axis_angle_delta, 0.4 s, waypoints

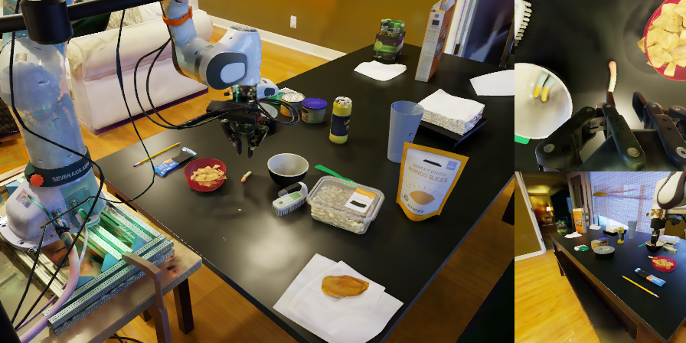R 441 -130 86, 0 0 -100, -30 95 0, 29. Camera -312 -816 716, 63 53 -57, 65 -76 0

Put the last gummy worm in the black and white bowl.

position: 0.1 -0.5 -7.3; rotation: 0.04 -0.22 -0.98 1.2; gripper: 3.0
